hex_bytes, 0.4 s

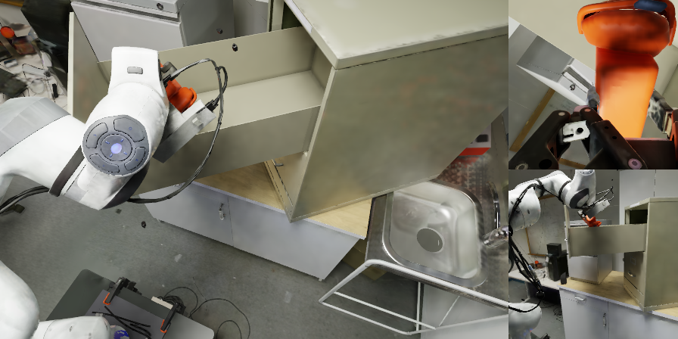R -206 433 514, -17 46 87, -77 50 -41, 57. Camera 1115, 1 83 56, 100 -2 0

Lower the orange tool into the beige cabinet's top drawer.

96798D8C7665957780CE0
